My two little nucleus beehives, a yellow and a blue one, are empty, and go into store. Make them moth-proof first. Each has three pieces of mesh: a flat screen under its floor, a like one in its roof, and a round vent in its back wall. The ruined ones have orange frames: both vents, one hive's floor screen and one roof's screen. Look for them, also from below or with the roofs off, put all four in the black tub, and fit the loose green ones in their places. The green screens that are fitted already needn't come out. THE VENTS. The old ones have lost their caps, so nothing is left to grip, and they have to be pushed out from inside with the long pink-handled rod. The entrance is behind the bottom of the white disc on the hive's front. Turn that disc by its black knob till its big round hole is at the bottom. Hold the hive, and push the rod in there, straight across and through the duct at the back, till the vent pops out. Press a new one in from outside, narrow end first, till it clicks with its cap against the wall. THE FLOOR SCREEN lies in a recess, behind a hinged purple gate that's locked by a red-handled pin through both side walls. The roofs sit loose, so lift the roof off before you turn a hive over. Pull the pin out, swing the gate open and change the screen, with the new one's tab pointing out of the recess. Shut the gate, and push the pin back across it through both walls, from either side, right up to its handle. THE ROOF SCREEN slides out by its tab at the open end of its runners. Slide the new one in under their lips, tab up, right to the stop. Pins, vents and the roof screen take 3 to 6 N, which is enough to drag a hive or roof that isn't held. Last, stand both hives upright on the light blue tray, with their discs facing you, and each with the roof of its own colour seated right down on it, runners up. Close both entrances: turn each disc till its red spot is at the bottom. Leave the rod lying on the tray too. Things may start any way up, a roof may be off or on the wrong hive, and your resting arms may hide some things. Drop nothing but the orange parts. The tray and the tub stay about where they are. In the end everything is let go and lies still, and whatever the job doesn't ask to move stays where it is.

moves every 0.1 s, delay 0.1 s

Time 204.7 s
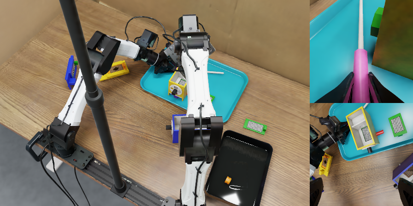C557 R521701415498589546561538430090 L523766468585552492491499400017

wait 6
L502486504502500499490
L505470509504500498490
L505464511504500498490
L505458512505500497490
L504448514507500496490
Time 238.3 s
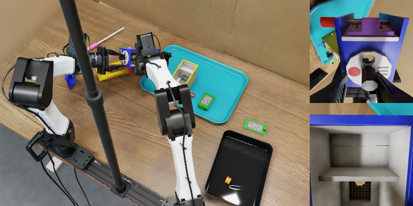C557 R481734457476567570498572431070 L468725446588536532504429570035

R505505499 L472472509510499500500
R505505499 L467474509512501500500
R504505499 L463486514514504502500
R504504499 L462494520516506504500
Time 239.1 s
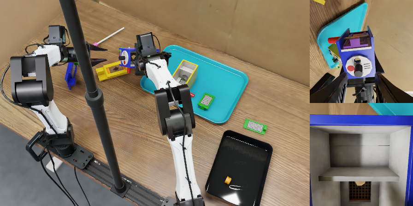C557 R481734457476567570498572431070 L449722452587537533512420559035

R501504498 L471501527523508507500
L469501529524509508500
L464504534527509509505
L464506534530510510505
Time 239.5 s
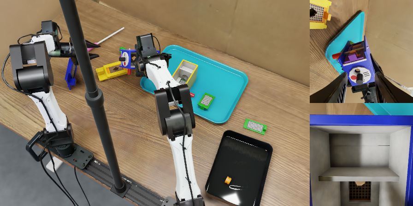C557 R481736457477568570498571430070 L442724458587538533521413545036

L465509532529510512500
L465512532529510514500
L466512531529510514500
L466513529528510514500
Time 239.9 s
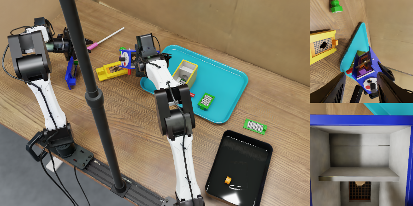C557 R481736457477568570498571430070 L433727467586540533534408521040

L468513528527510513500
L469513527527510513500
L470513526526510513500
L470514525525510513500
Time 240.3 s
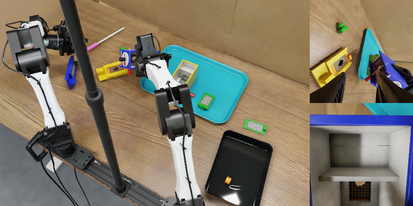C557 R481736457477568570498571430070 L426731475585542533546412494040

L470514525525510512505
L471515524525510512505
L471516524525510512500
L472516523525510512500
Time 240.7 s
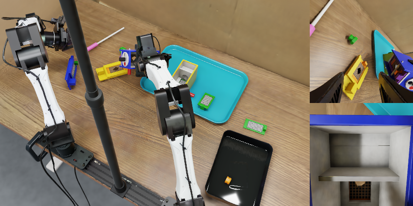C557 R481736457477568570498571430070 L419734482583544534554424465044

L473516522524510512500
L474516521524509512500
L475516520524509511500
L475517519523509511500
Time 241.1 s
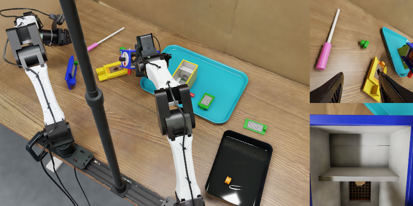C557 R481736457477568570498571430070 L414737488582545535557439444044

L476517519523509511505
L478518518523509511505
L482517517523510511500
L484517517524510512500
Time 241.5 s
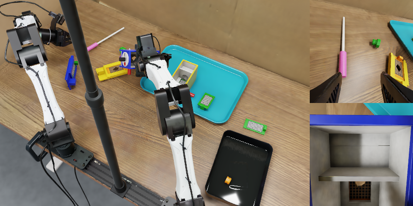C557 R481736457477568570498571430070 L411741493581546536555461426049

L489518517524510512500
L493518516523511511500
L502525511519511509500
L507532507516510508500
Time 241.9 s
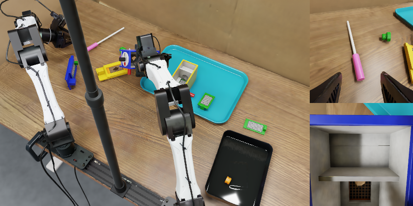C557 R481736457477568570498571430070 L409744498579547539549487414049

L509529502509508505500
L512531499502505502500
L510531502
L507530502
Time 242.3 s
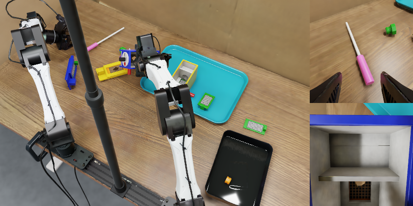C557 R481736457477568570498571430070 L412749500579547539542504410049

L508530500495500498500
L507528499494499498500
L506526499494498498500
L505525499493498498500
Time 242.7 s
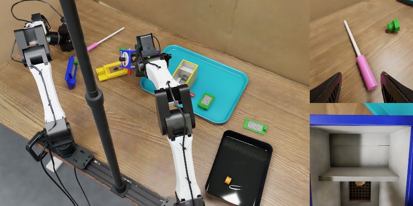C557 R481736457477568570498571430070 L414753502579548539541507409049

L504524498492498497500
L504523499493498497500
L504524500493498497500
L504522498493499497500
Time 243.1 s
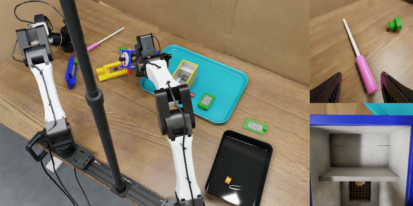C557 R481736457477568570498571430070 L416755502579548539541506409049

L502521497493499497500
L500518498494498498500
L499515498495498498500
L499515498495498498500
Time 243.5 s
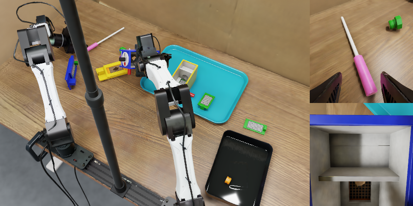C557 R481736457477568570498571430070 L417757502579549538541505409049

L500514497495499497500
L500514497496499498500
L499510498497499498500
L499503499
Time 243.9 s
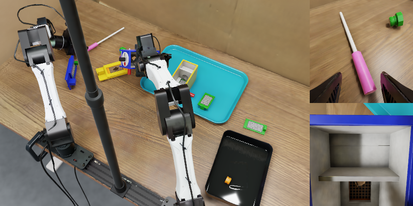C557 R481736457477568570498571430070 L417760502579549537542501409049

hold
hold
hold
L500493502502498500500
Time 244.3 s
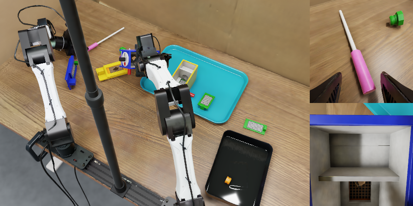C557 R481736457477568570498571430070 L417761502579549537542500409049

L502486505504496500500
L506487506502491500500
L510484508502487500500
L514481511500485500500
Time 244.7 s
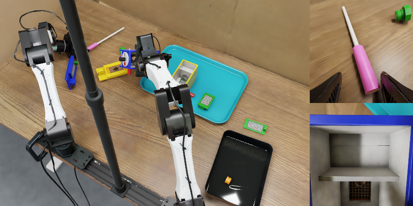C557 R481736457477568570498571430070 L418765503577547543547503412049

L517482512498484499500
L514490511496487499500
L510496508494490499500
L505497508496493500500
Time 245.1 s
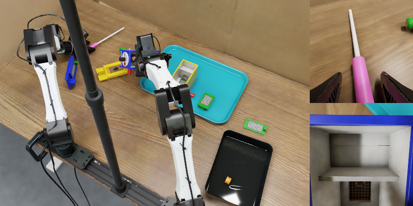C557 R481736457477568570498571430070 L423766505572546552557502418049

L503497508498495501500
L502498506499497501500
L504499507
L505500509
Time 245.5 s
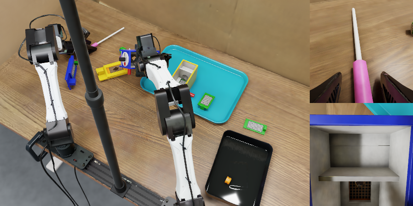C557 R481736457477568570498571430070 L424766506570547553561499421049

L506500510
L505500511502499502500
L504499511502498503500
L504501509501498503500
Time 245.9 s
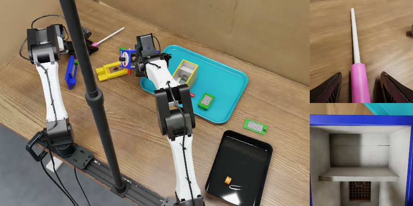C557 R481736457477568570498571430070 L426767507571547553561498421049

L503501508
L502501507
L501501507
L501501506
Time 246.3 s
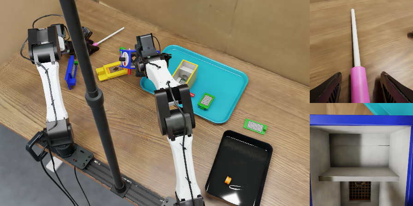C557 R481736457477568570498571430070 L427767507570547553561499421049

L501501506
L500501506
L499501504
L499501502
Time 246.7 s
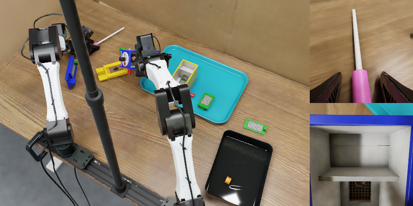C557 R481736457477568570498571430070 L427767509569548554562500421049

hold
L499500500500500500460
L499500500500500500460
L500501499499501499472
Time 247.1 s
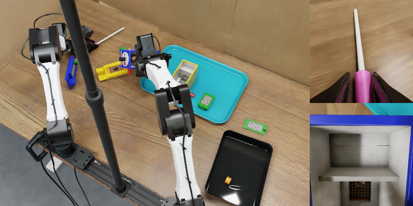C557 R481736457477568570498571430070 L427767509568548555562501422018

L500501499499501499482
L500500499500501499483
L500500499500500499483
hold
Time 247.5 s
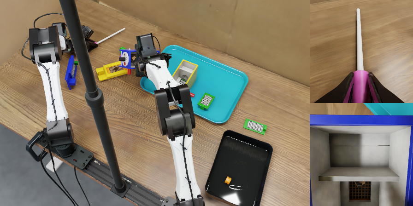C557 R481736457477568570498571430070 L427767509569548554562500422017

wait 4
L500501498
L500501498
L500501498
L500501498
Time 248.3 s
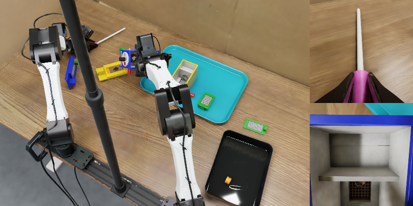C557 R481736457477568570498571430070 L427767510569548555562500422017

L500501498
L500501498
hold
R512492497499502499490 L500494498
R524484493498505499490 L500487498
R526482493498505499490 L500485498
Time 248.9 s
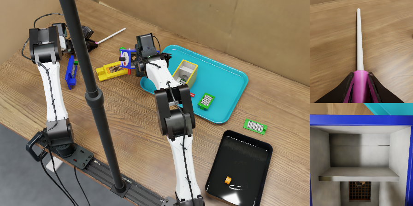C557 R482735456477569569498571429070 L427767509569547554562500421017

R529479488496506499490 L500479499
R529481481493506499490 L499473500
R522487483493505499490 L498471502
R522484483494506500490 L499463503505501502490
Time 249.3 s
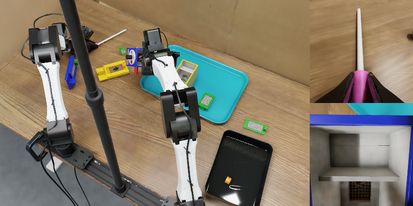C557 R490728451481573566495567426070 L428767507570549552561496421017

R525484479493506499490 L501455503507503502490
R529481475492507499490 L502447504509504502490
R523483485495506500490 L501448507511504502490
R524485484495506500490 L503448502511504502490
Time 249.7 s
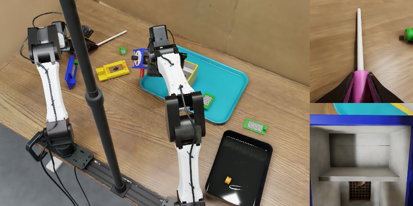C557 R498721442485579560491559420070 L429763505571551549560492421017

R525490480492506500490 L506450495509505502490
R529489474490507500490 L509452489507506501490
R522487485495505500490 L507457494508505501490
R521488485495505500490 L511456492509507502490
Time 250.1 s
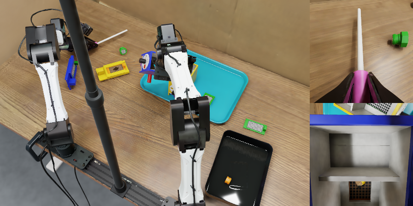C557 R504720434489585552487551415070 L429759501572551546559490420017

R522494479492505500490 L515455486509509502490
R528499472489507500490 L519450482510512502490
R524497481493506500490 L517451489512511502490
R524501479492505499490 L519452487513512502490
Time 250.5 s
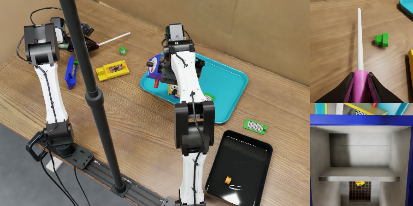C557 R512717426492589545483543411070 L433754495575553540554488416017

R524508473488504499490 L522456480512513502490
R528513467485504498490 L525456474511514502490
R524513475488503498490 L521458482512512502490
R524513475489503498490 L521458482513513501490
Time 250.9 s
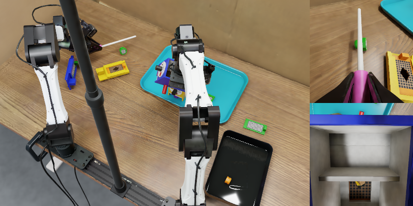C557 R519716417495593537478535409070 L438749487578553532545488411017

R527514471488504497490 L521460478512513501490
R532516465485505496490 L524461472511515501490
R527514473488504496490 L521462480512513501490
R527516473488504496490 L521462480513513501490
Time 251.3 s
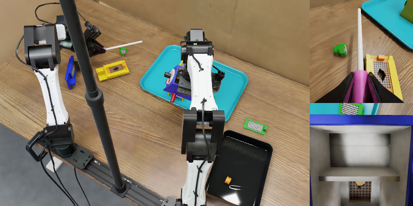C557 R527717409498596528473526407070 L444745478581554523535488407017

R529518469486504497490 L522464476511513501490
R533520463483505497490 L525464470510515501490
R526517473487504497490 L520466480512512500490
R524520473487503497490 L519468480512512501490
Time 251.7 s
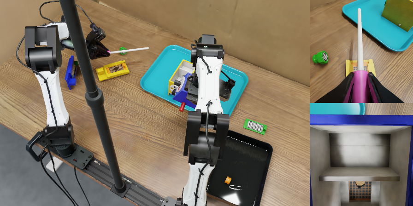C557 R535719400500598518468517407070 L450740469583555514524488404017

R525523469486503498490 L519471475510513502490
R530526463484505498490 L523472469510515503490
R523521472486503498490 L517475480512512503490
R522523475488503498490 L516475479512512502490
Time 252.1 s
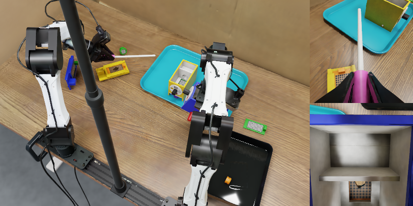C557 R544724391502600508462508408070 L457737459583556503511489401017

R523527475488503498490 L518475474509513502490
R529533471487504498490 L523474468509515502490
R527535474487504498490 L525472467510516501490
R522535476487504500490 L524473466510516501490
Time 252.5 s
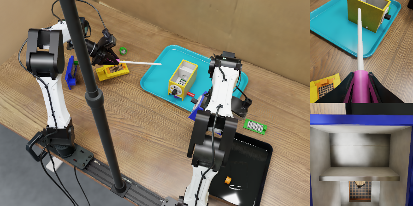C557 R549730386503600502458503409070 L462734451582557493500488401017

R518534478486504501490 L523475466510515500490
R513529484488503501490 L523478465509516500490
R509526489490501500490 L523478464508516500490
R506524493490500501490 L523479466508515500490
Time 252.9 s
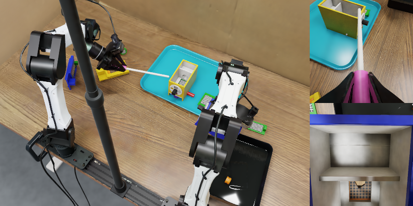C557 R554734382503600499454500411070 L471731437578558479482488402017

R505523492490500501490 L523481465509515500490
R505522492490500501490 L523482463508515500490
R504521491490500501490 L522483464507515500490
R504521491490500501490 L523485469507513500490
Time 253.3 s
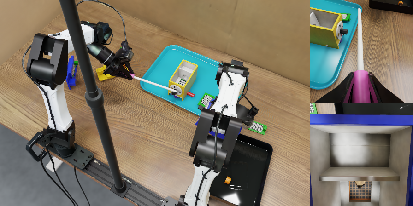C557 R554735382503600499454500411070 L479729425573560467467488406017

R504521491490500501490 L523488475507511500490
R503518492491499501490 L521489480506509500490
R502512493494499501490 L516488487505505499490
R501505496497499500490 L514488491506503499490
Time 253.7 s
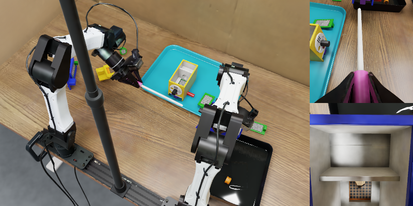C557 R555739381503600493454495412070 L485729418568561460458488410017

R500502497 L513488493506503499490
L512488492505503499490
L511487494506502498490
L510487496506502498490
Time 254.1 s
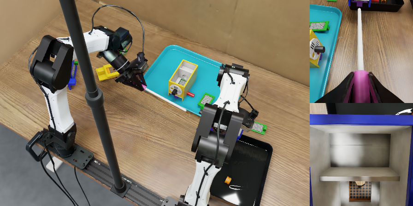C557 R556740380503600491454494411070 L489730415566563458455489412017

L508487496505502498490
L509487497506501498490
L510487499506501498490
L508487499506500498490
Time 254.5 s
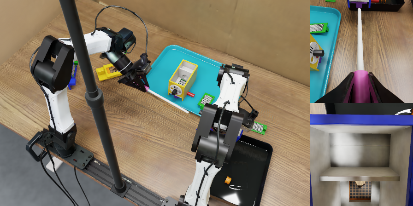C557 R556740380503600491454493411070 L491730414565564458454489412017

L506486500505500497490
L504486501505500497490
L503486500505501497490
L503486500505501497490
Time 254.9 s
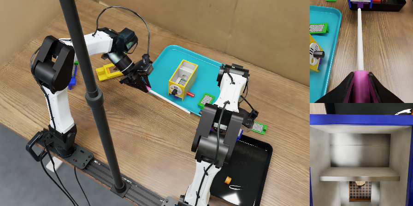C557 R556740380503600491454493411070 L492730414565564459454489412017

L503486500505501497490
L503486500505501497490
L502489501504501498490
L502493502503500498490
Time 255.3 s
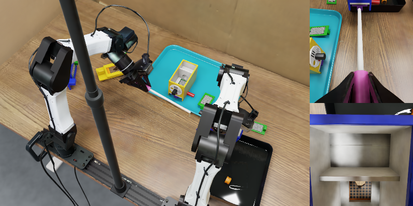C557 R556740380503600491454493411070 L492728413565564460453492412017

L502496503
L501497502
L501497501
L501498501
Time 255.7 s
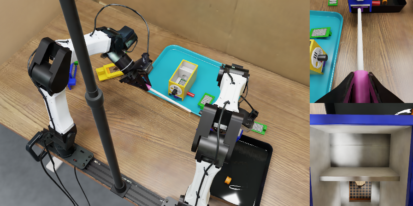C557 R556740380503600491454493411070 L492727413566564461453494412017

L501498501
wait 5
L502501498
L505501497
L505502496
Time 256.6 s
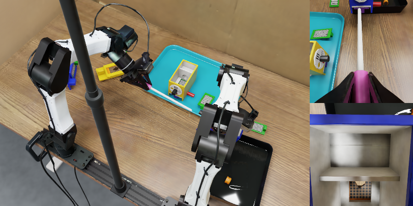C557 R556740380503600491454493411070 L494727414567564462453496412017

L504503494
L504505494
L503505493
L502507492497499503490
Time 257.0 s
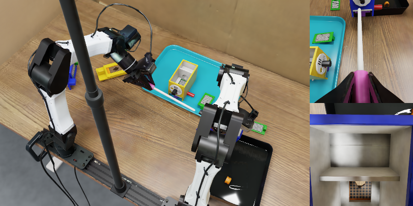C557 R556740380503600491454493411070 L496726413567564462453498412017

L502509491497499503490
L501509492497499503490
L500510491497499503490
L500511490497499503490
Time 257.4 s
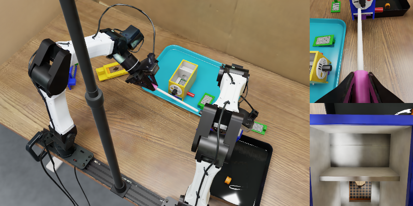C557 R556740380503600491454493411070 L499725412568564463453499412017

L500512490496500503490
L500511491496499504490
L501510492496499503490
L499510492497499503490
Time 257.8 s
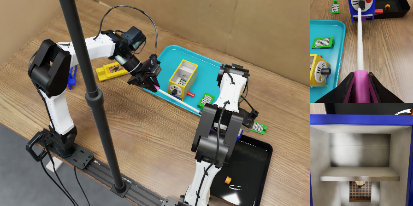C557 R556740380503600491454493411070 L501725410568564463453499412017

L499510492496499503490
L500509492497500504490
L499509493497500504490
L498509495497500503490
